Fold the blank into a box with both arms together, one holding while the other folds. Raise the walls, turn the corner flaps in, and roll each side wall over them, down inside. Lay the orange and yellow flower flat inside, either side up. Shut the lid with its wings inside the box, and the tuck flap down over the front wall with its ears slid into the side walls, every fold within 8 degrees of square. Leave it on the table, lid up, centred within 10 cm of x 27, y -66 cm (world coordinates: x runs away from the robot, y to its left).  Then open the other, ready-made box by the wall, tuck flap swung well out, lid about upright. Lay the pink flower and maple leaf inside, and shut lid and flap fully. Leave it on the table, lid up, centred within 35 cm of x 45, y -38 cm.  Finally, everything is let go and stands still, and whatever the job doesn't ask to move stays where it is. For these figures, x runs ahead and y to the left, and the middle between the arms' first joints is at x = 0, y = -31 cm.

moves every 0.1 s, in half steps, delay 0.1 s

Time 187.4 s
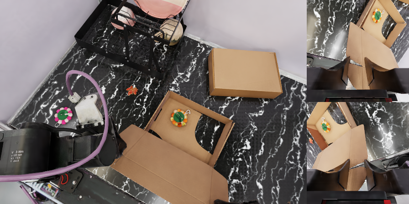C570 R543643229521584550547535419028 L475641269532583546592462504029

R504476530516508479481 L517494516523492502480
R508488516514510470500 L508500516530492507500
R512488519517514471500 L510498515531488504500
R511486521513502471500 L516494514530502510500
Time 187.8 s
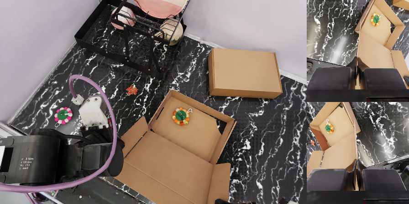C570 R542641233529579554552534422001 L477641270530578555593464500002

R510486524504488471499 L521488512525516514499
R504486525496476469499 L525484510521528519499
R497484526493466468499 L524484508521538525499
R493480526491458464499 L525486501521544528499
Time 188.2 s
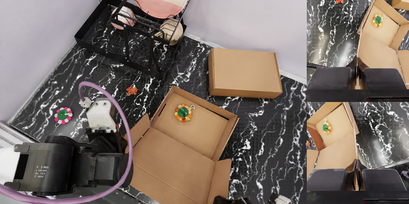C570 R542641235535576555561526425001 L480640271527574561596473491002

R492478524491456464499 L526488498521548530499
R490478521491454464499 L526492494520550530499
R489480519489454465499 L525494492521550532499
R487482518489452465499 L522494491521550532499
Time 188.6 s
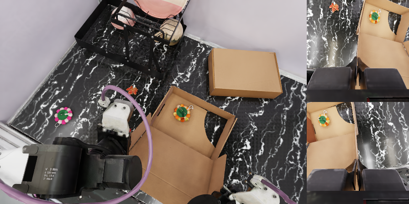C570 R539641238535574557580507440001 L483639270530573562594489467001

R488482517488452466499 L522494491519550533500
R500476509480464483499 L522488491502538530500
R513468503472478498499 L522482491485526528500
R520464495466488512499 L522482487469516527500
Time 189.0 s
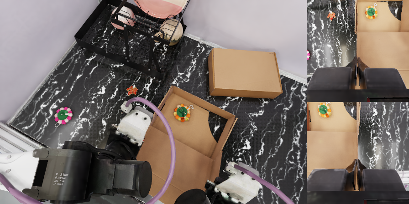C570 R538640239534575557589494455001 L487638269531573560587503451001

R521470487462492521499 L520488481457510526500
R513486480460490522499 L512498479454508525500
R506496477460488522499 L506510472454508525500
R501500475462488523499 L502514468456508524500
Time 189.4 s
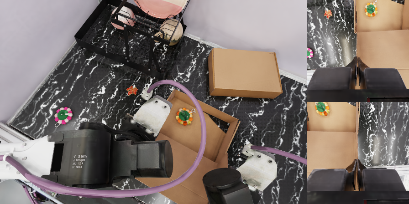C570 R543635240529584545589493455001 L492633270526583550586504449001

R496498478471490519499 L496514469467508519500
R492498479481492516499 L491512473475508513500
R488498481490492512499 L488510477482506509500
R490496485494494510499 L488506481485506505500
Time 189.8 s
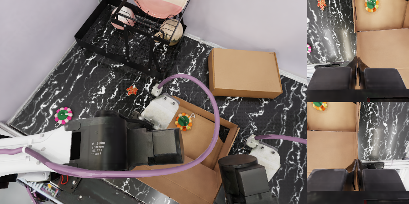C570 R544635239523591535590493458001 L493634269520589540585504447001

R491496487495494507499 L492506484487504504500
R494494487496496506499 L493506486488504504500
R496494491496496506499 L492506488491504504500
R496494493 L493506490493504504500
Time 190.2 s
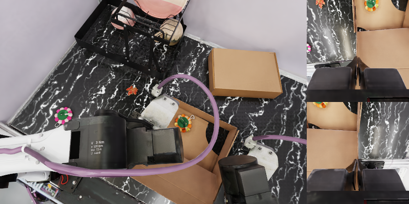C570 R543635238521592533591494459001 L493634268520590538584504446001

R498496496 L494506492493502504500
R498498496 L495506494495500503500
L495506494
L495506494
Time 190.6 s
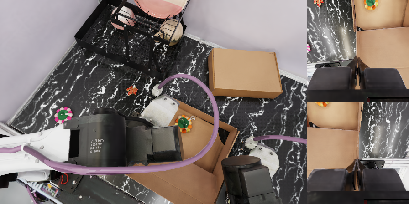C570 R543635238519593533592495460001 L492634267520591536584503445001

L495506494
R502498499502500499527 L495506494497500504528
R500498500502500499527 L496506496497500504528
R503498501502502499523 L496504500499500503523
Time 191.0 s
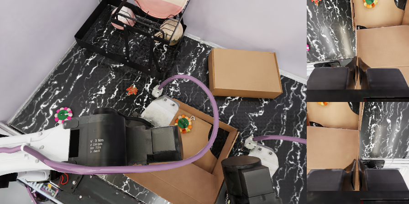C570 R542635237518593532592496461015 L492634266520592533583501445015

L497502508505498502500
L499502512507498501500
L499502512507498501500
L499502512507498501500
R503492496516504492500 L495492507521496492500
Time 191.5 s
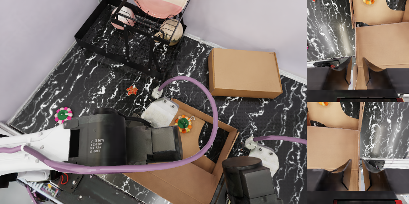C570 R542634237518593533592496461027 L492635265519593531583501444028

R503484492530504485500 L489484501532494484500
R504478487543506479500 L487472496542492472500
R502478486547508477500 L491452491546492462500
R505484493548512476500 L495444498548490454500
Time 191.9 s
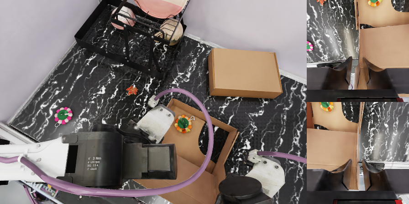C570 R542631234522586546592497462027 L489636264520588543583508444028

R509490500548516476500 L496450506550486453500
R511498504547518477500 L498462505547486456500
R512496505547518477500 L501468506545486460500
R512496510542518481500 L504468509537486462500
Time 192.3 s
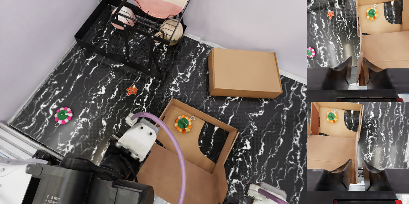C570 R541628231529571563592497461027 L486632262533572561584507446028

R512496510540518482500 L502468508535486462500
R513496507542518481500 L499468507535486462500
R511498504538516481500 L496468504533488463500
R513500503528516484500 L499470507523490470500
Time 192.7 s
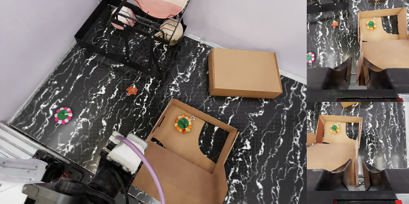C570 R540627230535557575591499458027 L485632261538557573586507449028

R518500504518516487500 L501472511515492477500
R519502506510514488500 L502472513509494482500
R515506504505508488500 L501478511506496486500
R511508504503504487500 L500480509503496487500
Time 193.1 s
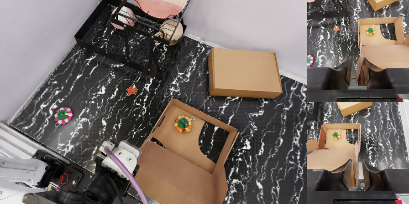C570 R541626230539549578589502454027 L485630261540549577587505452028

R508510503501504488500 L499482507504496489500
R505508502499502489500 L500484504502496490500
R503504501501500493500 L500490504502498495500
L501494502
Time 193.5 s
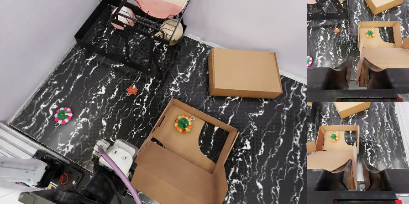C570 R543627230543546578588500452027 L485628262541546579588501453028

hold
hold
hold
hold
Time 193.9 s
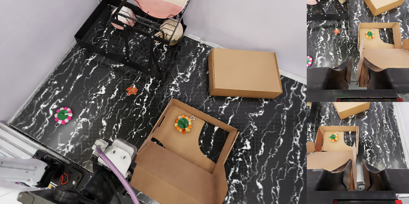C570 R543627230543546578588498452027 L485628262541546579588501453028

R500500500500500500473 L502498499500500500472
R501498502500500500473 L503496501502502499472
R501498502500500500482 L505496502502500499482
R504498503 L503496505
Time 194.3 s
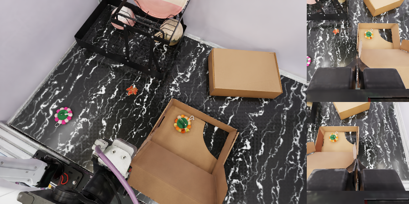C570 R543627231543546578588499452001 L486628262542546579589499453001

R504496503501500497500 L503494505505502502500
R504496503 L503494505
R515488526489500505500 L516488528493502508500
R529482548475500513500 L528482551478502513500
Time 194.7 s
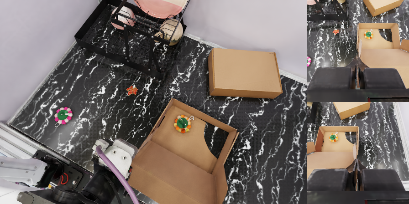C570 R543627231543546578588498453001 L486628262542545579588500453001

R535478570463498521500 L538478571463502521500
R528476578455486522500 L542480571458508528500
R519488578447472520500 L540500563454516538500
R517504579444468521500 L538520557453522544500
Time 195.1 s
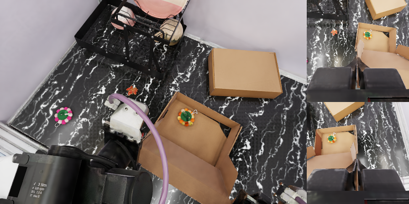C570 R551622241545559567581504442001 L492622274537557573591492460001

R518512576448470521500 L535528556453522541500
R521510572455474522500 L536526554455522536500
R512512546466476517500 L529522530465520524500
R518508540476482514500 L532518529470520517500
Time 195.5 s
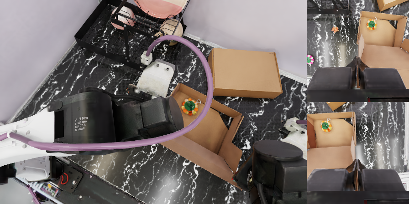C570 R556625256535578551584498446001 L498624288527576559592499460001

R517506538482484513500 L529520528475518513500
R523502547486488512500 L531514536479514511500
R517500538491490509500 L527512527483512506500
R513502531496490506500 L521514519487512504500
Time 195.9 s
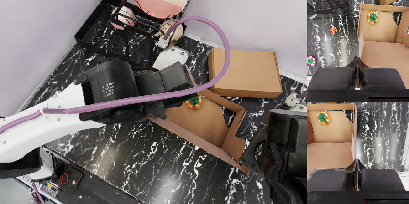C570 R559627263529585544586496449001 L502626295523583551590501457001

R512498523500490504500 L519512511490512503500
R516496528502492504500 L520510517493510499500
R518498531502494504500 L522512518493508499500
R518498531504494503500 L521514519493506499500
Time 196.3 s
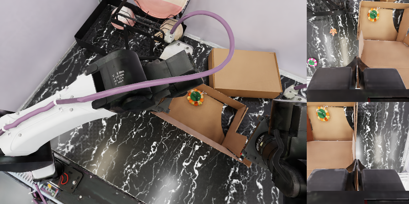C570 R560628265527586542587496451001 L504627298523584549589502455001

R517502530504496503500 L523512520495506498500
R520504530504496503500 L523514520495506498500
R521506532 L523518520494506501500
R521508532 L523518520494506501500
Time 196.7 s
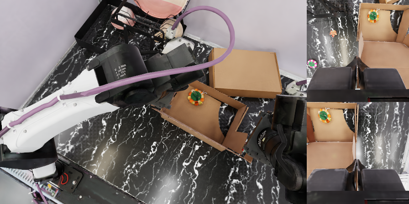C570 R561627268527586543587497451001 L505627300524584548589501455001

R519510529 L521518514494506501500
R515512521 L518520509494506501500
R513514518 L517520503494506501500
R513512516 L517518503494506501500
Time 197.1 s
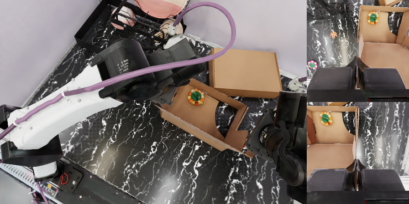C570 R562627269527585545587498451001 L506627302524584548589501455001

R513512516 L517518503494506501500
R513512516 L517518503494506501500
R514512515 L516518501496504500500
R513512513 L515516499
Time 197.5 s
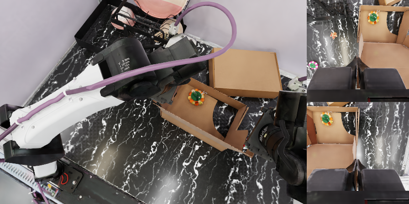C570 R562627270527585545587498451001 L506627302524585548589501454001

R513512512 L514514497
R513512512 L513512496
R517502521505498497500 L516502514504500496500
R521494532513498494500 L518492531512498492500
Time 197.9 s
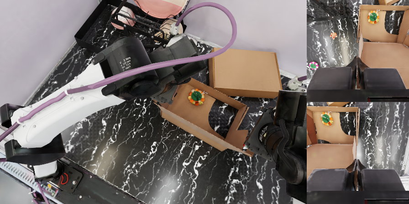C570 R562627270527585545587498451000 L506628303524585547588502453001

R531488549521500489500 L529486550521498487500
R539484565526500485500 L537482569528498484500
R546486580529500486500 L546484582530496483500
R550494587527498487500 L548490588530496485500
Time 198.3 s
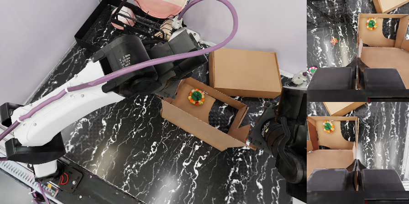C570 R566625276533579552587497450001 L510625309529579554588500452001

R551504593523496488500 L549500594527496487500
R553512597520494490500 L549508594523498488500
R549526594516494492500 L548520592521498492500
R545534589515492495500 L542526584518498496500
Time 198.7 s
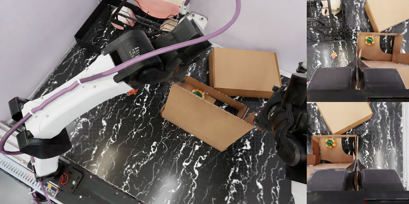C570 R573625287539571559585497448000 L518626321534571562588498453001

R528526564510492497500 L526520556513500500500
R521528555509490500500 L517522543510500502500
R515524548507490501500 L508518534508500503500
R517522547508490503500 L508516534507500501500
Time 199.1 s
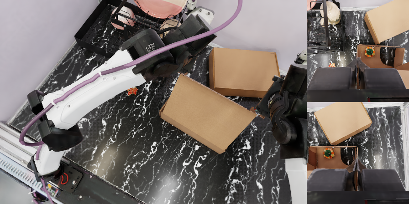C570 R579630296541568561585495448001 L524631331536567565588498453001

R512518541508490503500 L504510527
R511516539508490503500 L504510525
R508512534508490503500 L502504521
R507510532508490503500 L501502520
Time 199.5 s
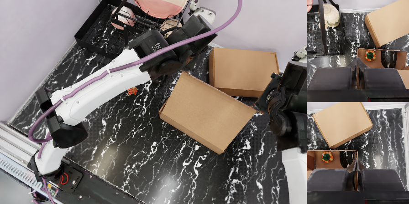C570 R581634300542567561585495448001 L526635335536566566588499453001

R507508532508490503500 L501500520
R507504532508490503500 L500498518
R507500532511490504500 L500492518506498499500
R509498531511492504500 L497490517506498499500
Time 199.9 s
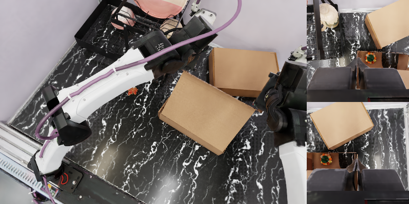C570 R582638302542568561585494448001 L527639337536567565588499452001

R508494530511492504500 L496486515508498498500
R506490526511492504500 L496482513508498498500
R504486525513492503500 L495480512508498498500
R504484522511492504500 L494478510506498499500
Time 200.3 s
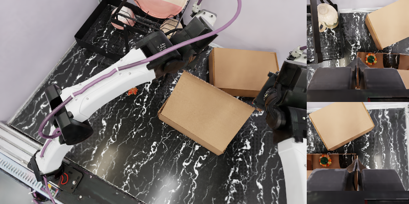C570 R583639303541568561585494448001 L528640338536567565588500452001

R504484521511492504500 L494478510505496497500
R504484521511492504500 L494478510505496497500
R503482519511492504500 L493476508505496497500
R503480519512492501500 L492474506505496497500
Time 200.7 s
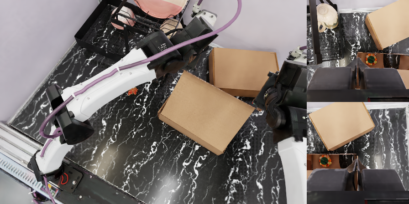C570 R583640304540568561586495449001 L528640338536567565588500452001

R502482517512494501500 L492474506505496497500
R501482515509496500500 L494478505505498497500
R500486509506498499500 L495484503
R500490504 L496488500
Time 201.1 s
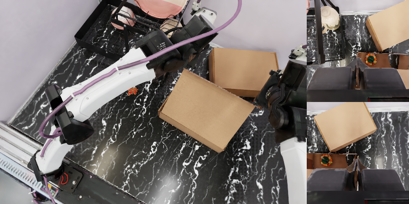C570 R583639305538567564587498451001 L528639339536565567588500453001

R500490504 L495490498
R499490503 L495490498
R501492502 L495490498
R501492502 L496492496
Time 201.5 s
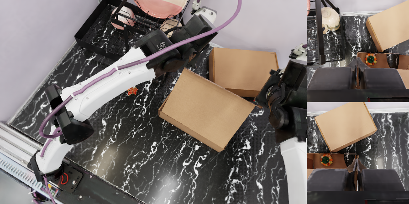C570 R583638306538566565587498451000 L528638339536565567588500453001

R500494500 L496494496
R502494499 L496496497
R501494497 L498496496
R503496496
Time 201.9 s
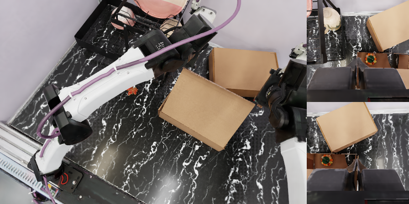C570 R583638306537565566588499452000 L527638339536565568588501453001

R503498496
R503498496
R503498496
R503500496
R502500495
R502502495
